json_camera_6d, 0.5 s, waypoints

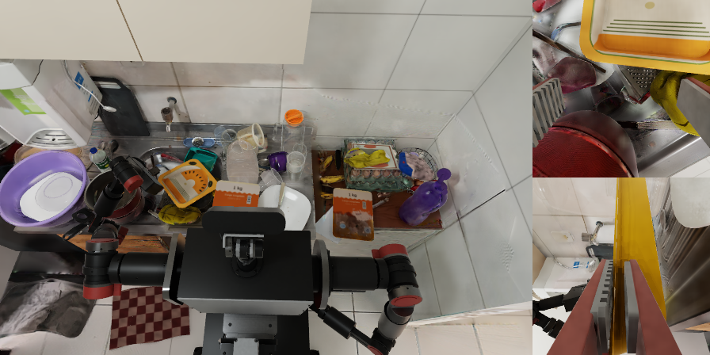R -41 202 1176, -53 -76 38, -2 45 89, 7. L -440 18 1209, 1 20 98, 71 68 -15, 70. Camera 1321, 1 -48 -88
{"right": {"position": [-0.041, 0.202, 1.176], "rotation": [0.850, -0.464, 0.250, -0.016, 0.451, 0.893], "gripper": 0.007}, "left": {"position": [-0.440, 0.018, 1.209], "rotation": [0.701, -0.701, 0.135, 0.713, 0.684, -0.151], "gripper": 0.070}}

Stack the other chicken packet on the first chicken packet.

{"right": {"position": [0.147, 0.225, 1.164], "rotation": [0.837, -0.463, 0.292, -0.112, 0.378, 0.919], "gripper": 0.000}, "left": {"position": [-0.440, 0.018, 1.209], "rotation": [0.701, -0.701, 0.135, 0.713, 0.684, -0.151], "gripper": 0.070}}
